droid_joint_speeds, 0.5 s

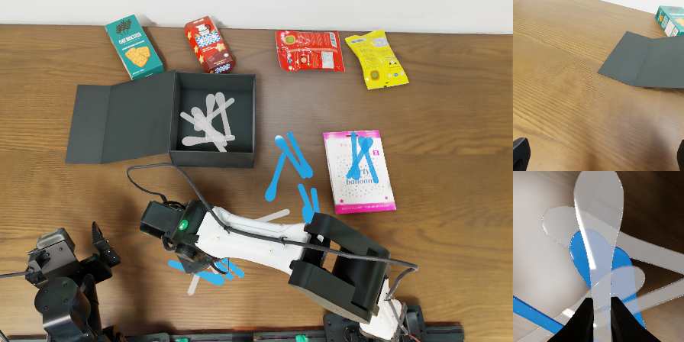R joints 62 118 78 -51 0 38, 179 69 21, 0 -2 -100, 41 -91 2, 11. L joints 11 1 7 -29 -3 -7, 211 304 135, 89 25 -39, 30 -95 8, 90. Camera 31 45 924, 33 -10 -94, -11 -99 7

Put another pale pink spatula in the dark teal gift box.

[0.00, -0.09, 0.22, -0.32, -0.01, -0.01, 1.00, 0.00, 0.00, 0.00, 0.00, 0.00, 0.00, 0.00]
